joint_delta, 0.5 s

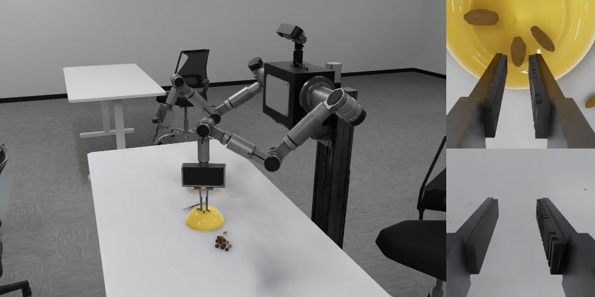R joints 145 -76 -89 -82 12 113 -3, 547 -388 153, 42 0 -91, -1 -100 0, 24. L joints -129 -107 114 -74 -3 116 81, 489 219 73, 1 0 -100, -93 38 -1, 14. Camera 940 1680 869, -32 -88 -34, -94 34 0

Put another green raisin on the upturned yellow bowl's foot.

R500500500500500500500501 L487496496492500523499522
